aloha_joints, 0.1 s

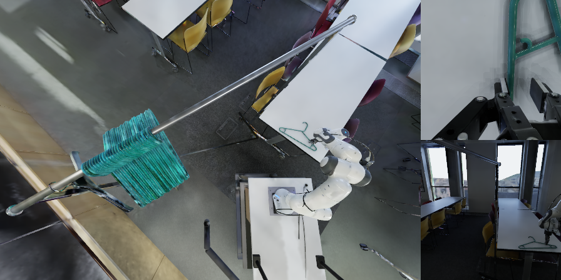R joints -16 42 -18 -106 22 143 -83, -347 -522 20, 2 2 -100, 82 57 3, 31. Camera 665 -274 1329, 0 -19 -98, -100 -1 0
[-0.278, 0.728, -0.314, -1.849, 0.385, 2.491, -1.447, 0.36]

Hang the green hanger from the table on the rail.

[-0.288, 0.746, -0.304, -1.838, 0.398, 2.528, -1.459, 0.36]
